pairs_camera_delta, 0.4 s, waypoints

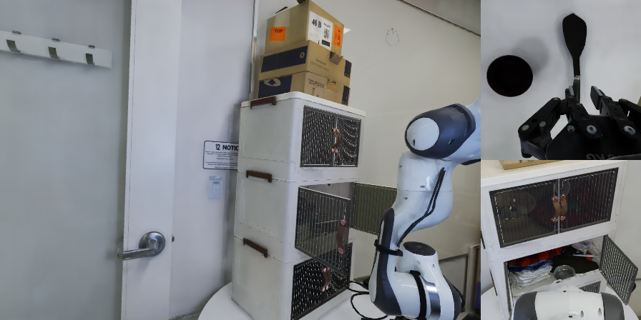R 520 547 738, 12 93 35, 90 -25 36, 32. Camera 628, 5 -100 -4

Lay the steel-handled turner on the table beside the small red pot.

position x=+4 y=-50 z=+1 rotation rx=-0.7 ry=-8.7 rz=-1.3 grip=-1
